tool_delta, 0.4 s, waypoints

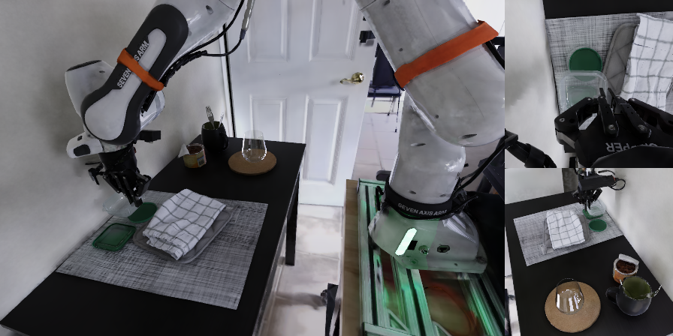R -331 431 536, 1 100 -1, 95 -2 -31, 8. Camera 521, -3 54 84, 100 5 0

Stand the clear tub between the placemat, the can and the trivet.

R661561500502501519492
